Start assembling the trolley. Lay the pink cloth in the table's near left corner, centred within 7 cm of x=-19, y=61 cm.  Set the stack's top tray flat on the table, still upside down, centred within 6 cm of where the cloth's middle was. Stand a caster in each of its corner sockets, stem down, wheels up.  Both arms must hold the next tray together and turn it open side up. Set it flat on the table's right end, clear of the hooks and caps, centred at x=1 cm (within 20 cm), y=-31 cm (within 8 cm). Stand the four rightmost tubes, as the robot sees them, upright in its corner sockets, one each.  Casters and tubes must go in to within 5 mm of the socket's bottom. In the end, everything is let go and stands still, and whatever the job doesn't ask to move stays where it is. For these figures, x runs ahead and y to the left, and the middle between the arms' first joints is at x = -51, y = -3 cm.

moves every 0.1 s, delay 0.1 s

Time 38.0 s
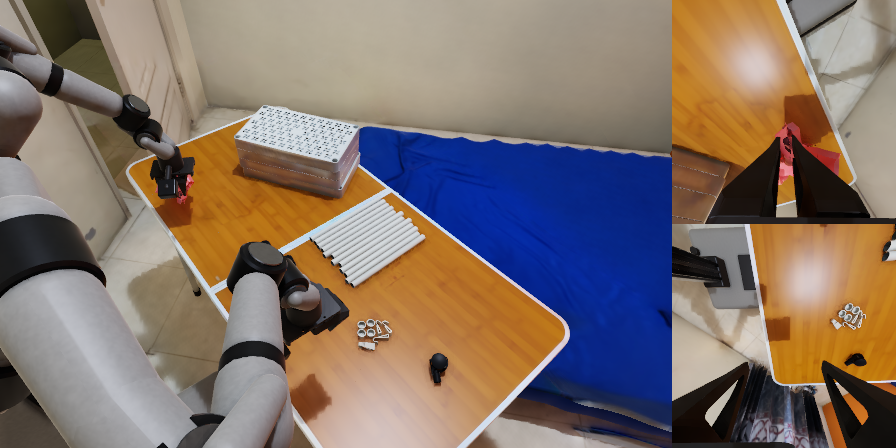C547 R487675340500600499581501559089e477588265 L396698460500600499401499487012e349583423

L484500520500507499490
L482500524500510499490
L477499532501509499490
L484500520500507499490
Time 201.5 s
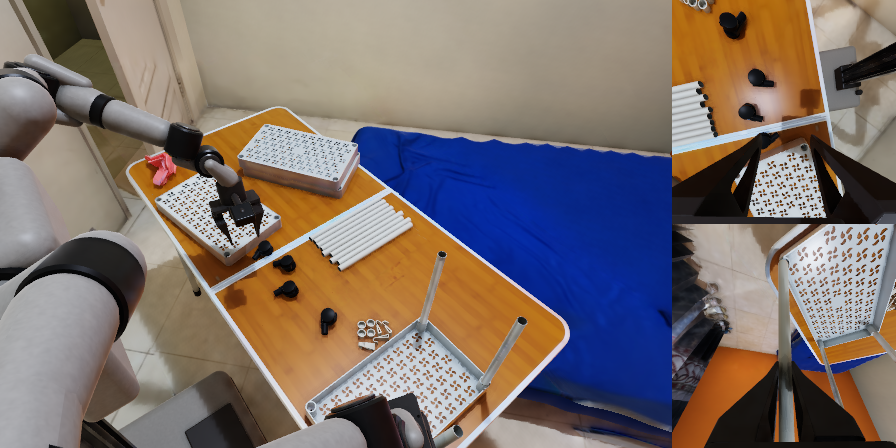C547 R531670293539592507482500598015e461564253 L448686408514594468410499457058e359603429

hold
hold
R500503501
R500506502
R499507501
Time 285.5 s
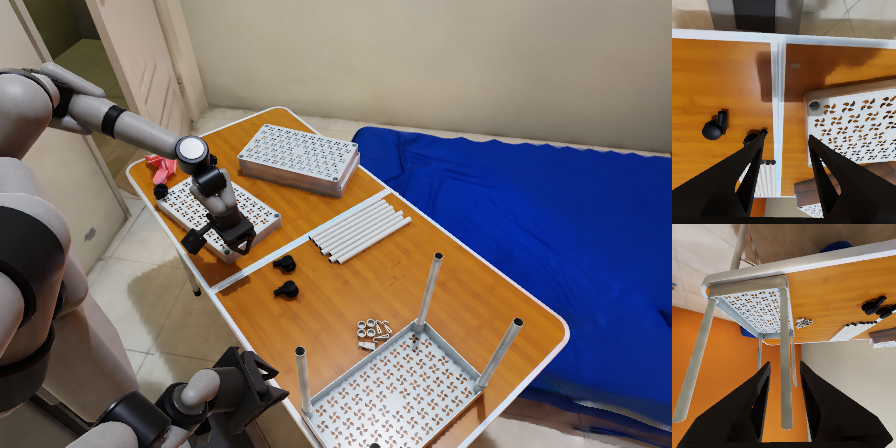C547 R479670318560572536449499586036e441566246 L444698412506600507436499577053e365607429

L524499482497508500500
L524500485498507500500
L526503485498509501500
L531504479497510500500
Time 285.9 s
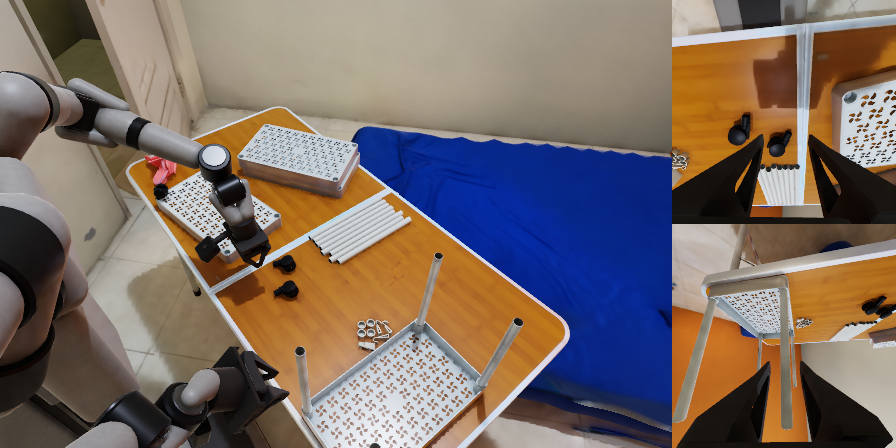C547 R479670318560572536449499586036e441566246 L453700405504600502446501584053e375615429

L524500482497508499500
L520500488498506500500
L517501493499505501500
L518501492499505500500
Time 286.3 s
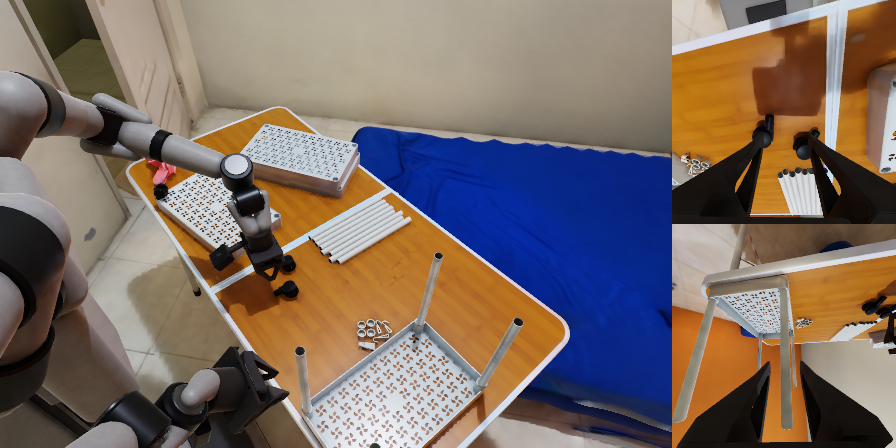C547 R479670318560572536449499586036e441566246 L461703398503600497454504589053e384621426

L515499491499505499500
L512499495499504499500
L510498497500503500500
L509498498
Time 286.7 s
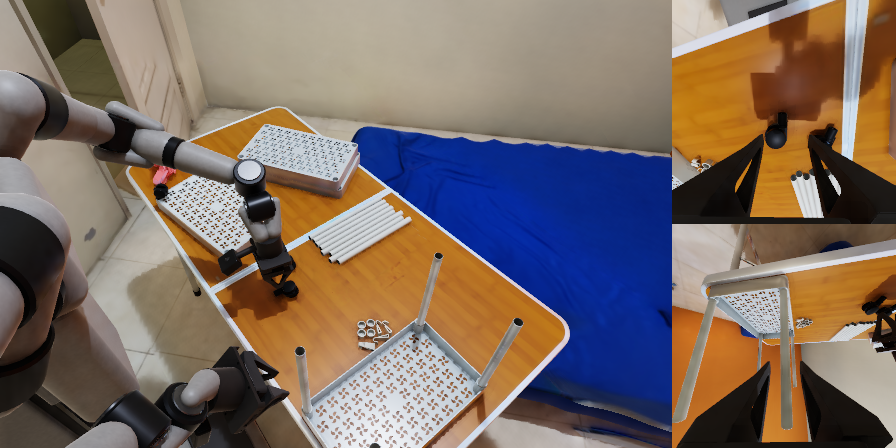C547 R479670318560572536449499586036e441566246 L466704395502600495459505591053e390624424

L508497497500502499500
L506498499500503500500
L506499499
L508498499500502499500
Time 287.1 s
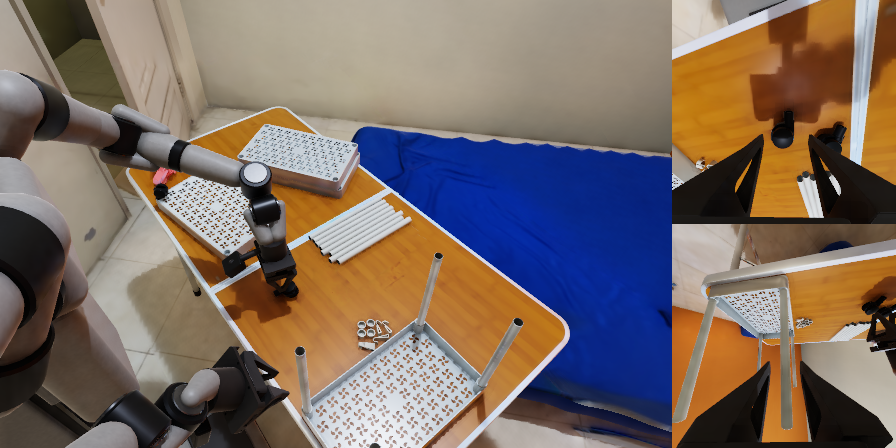C547 R479670318560572536449499586036e441566246 L468705393501600495461505592053e393625423

L506497500
L504497503
L502497503
L502497503
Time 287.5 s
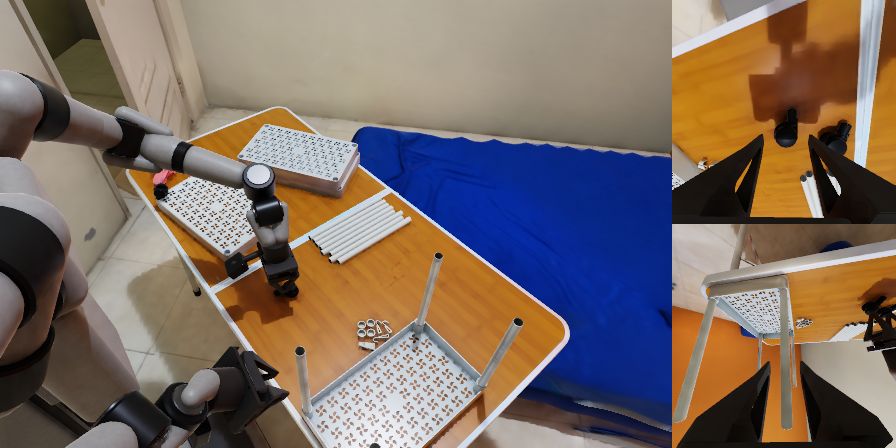C547 R479670318560572536449499586036e441566246 L469705392501600495463505593053e394625422

L502497502
L502496502
L502497502
L502498502
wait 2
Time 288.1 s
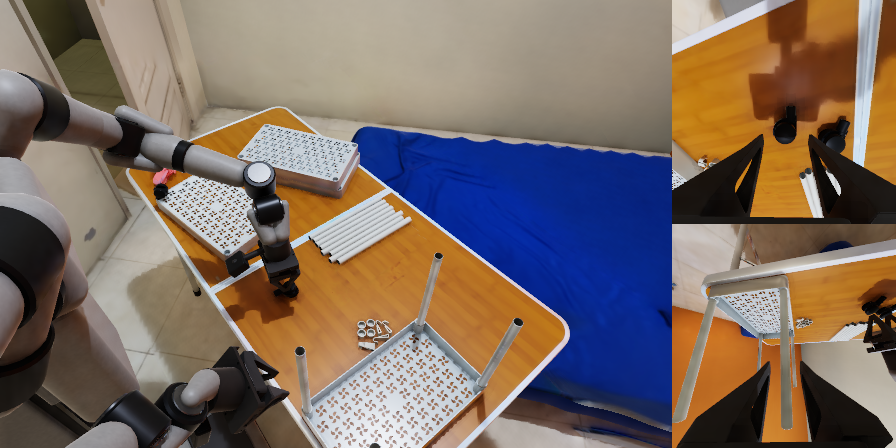C547 R479670318560572536449499586036e441566246 L470704393502600495463505593053e394625422

hold
L505508501499500500495
L509514502499500500495
L510516501
L505514495
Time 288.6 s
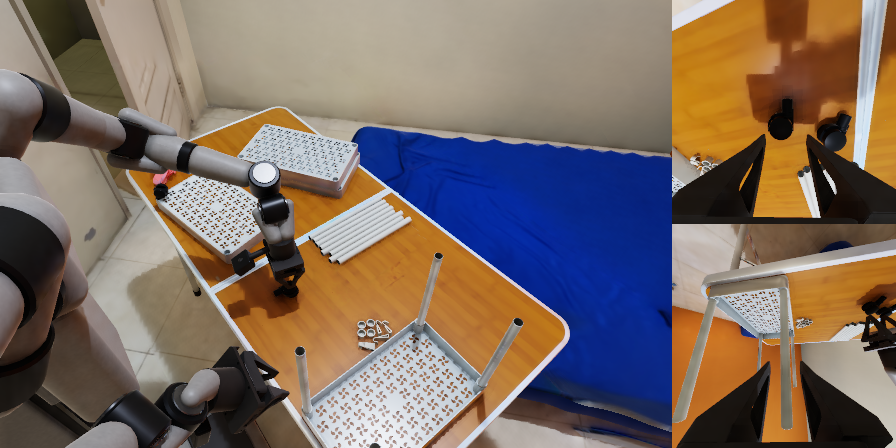C547 R479670318560572536449499586036e441566246 L473707395503600496463505593048e396626421

L502514495
L501511498
L500508498
L499507497
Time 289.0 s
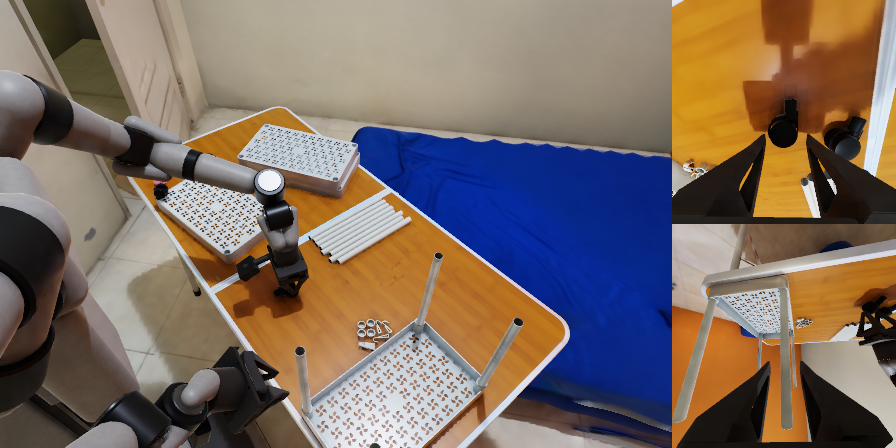C547 R479670318560572536449499586036e441566246 L474711395503600496463505593048e398628419

L499508498
L499508498
L499508498
L500507497
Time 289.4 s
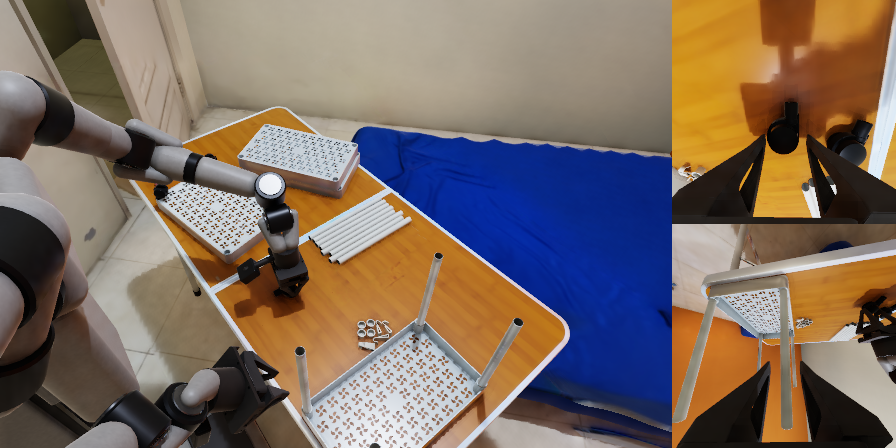C547 R479670318560572536449499586036e441566246 L474713395503600496463505593048e399630418

L499505498
L499503498
L499502499500499501460
L499502499500499501460
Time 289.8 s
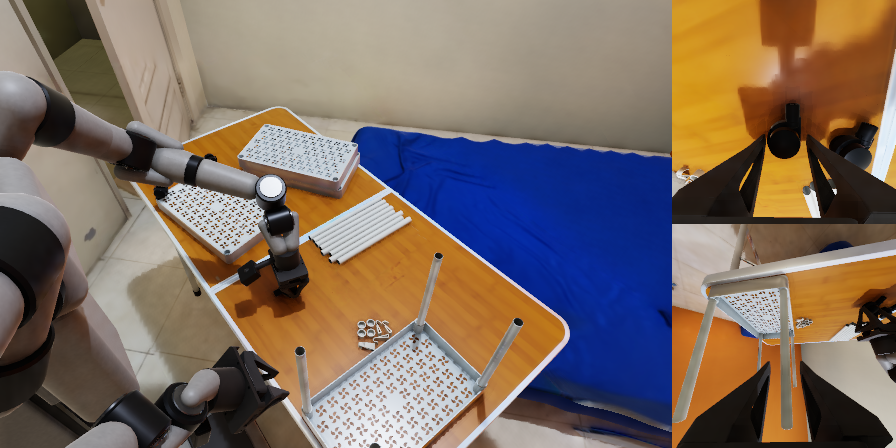C547 R479670318560572536449499586036e441566246 L474714394503600495463505593042e399630418

L499502499500500500465
L499502500500500500465
L499501499500499500465
L499501499
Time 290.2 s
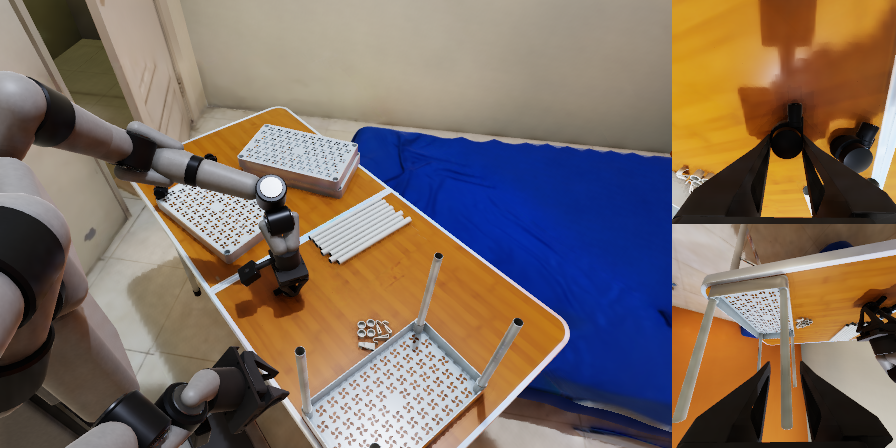C547 R479670318560572536449499586036e441566246 L474714394503600495463505593036e399630418

L499502499
L498502500
L498502498
L498501499
hold
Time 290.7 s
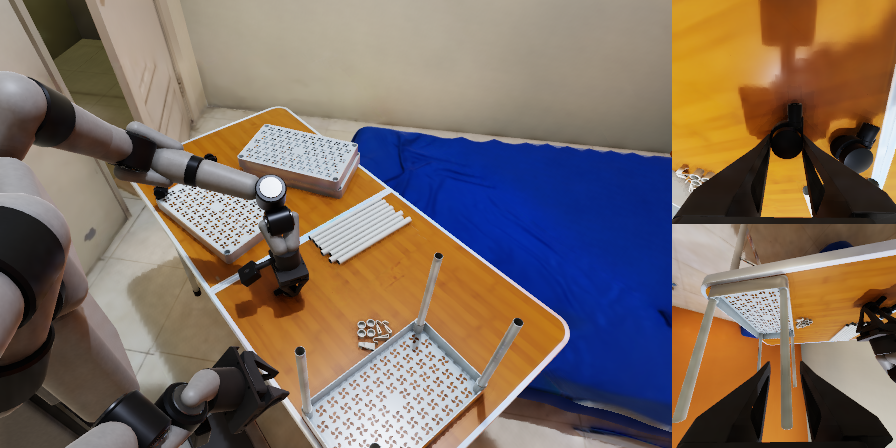C547 R479670318560572536449499586036e441566246 L474714394503600495462506592036e399631418

L496494499500494501490
L493487498500487501490
L491488497500483500490
L491494498501481500490
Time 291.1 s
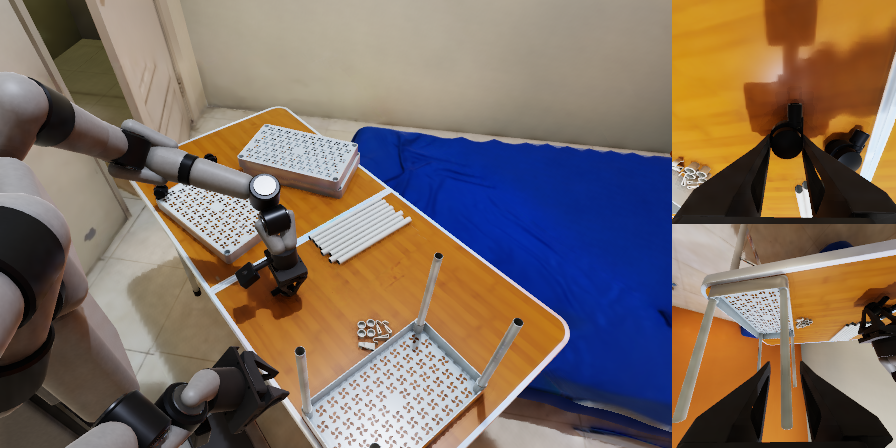C547 R479670318560572536449499586036e441566246 L473712394503600495451506587036e395630419

L488500498501480501490
L487500496500481501490
L489498496500481500490
L490498496500481500490
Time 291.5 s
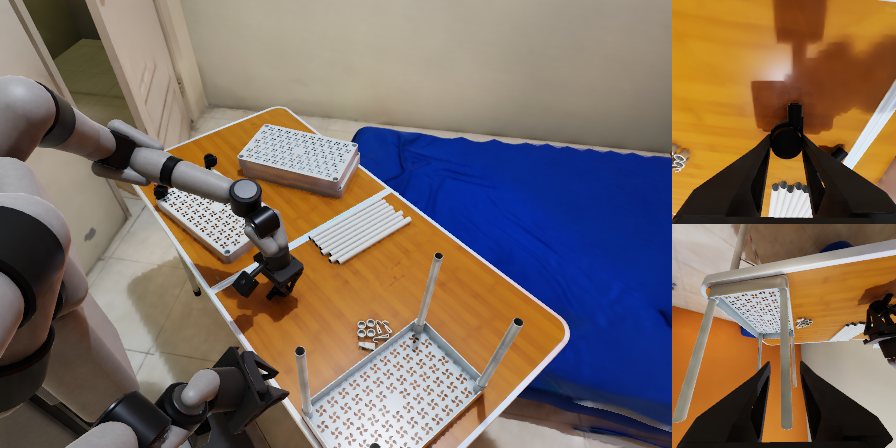C547 R479670318560572536449499586036e441566246 L469711393505600498425505566036e386632421

L490499495499481500490
L489499495499481501490
L490499495500481501490
L490499494500481500490
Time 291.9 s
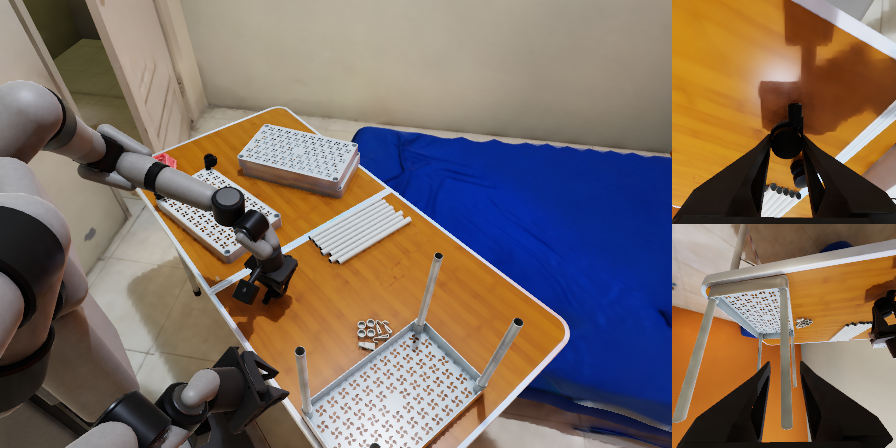C547 R479670318560572536449499586036e441566246 L465711391505600498411505545036e380634421

L490499494500481500490
L490499496500481500490
L491499496500481500490
L491499495500481500490
